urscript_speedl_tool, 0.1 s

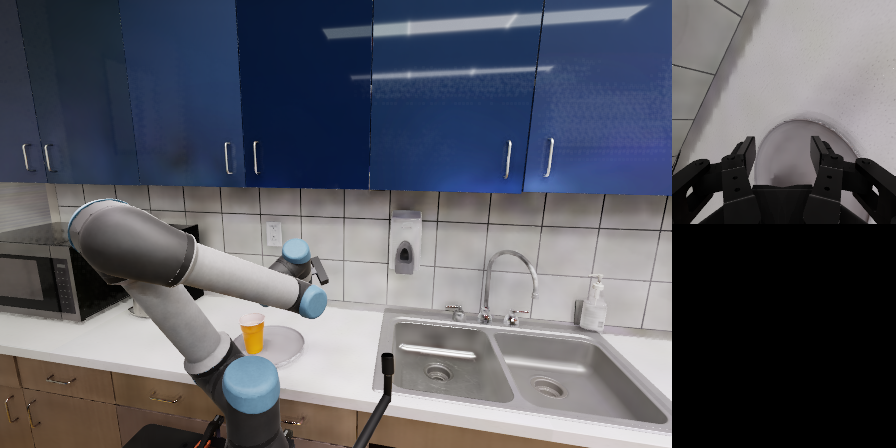R -113 476 1051, -2 78 63, 40 58 -71, 50. Camera 681, 0 20 98, 100 0 0

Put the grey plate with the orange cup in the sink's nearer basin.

speedl(in_tool([-0.086, 0.173, 0.160, -0.43, -1.00, -0.91]), a=5)
rq_move(106)
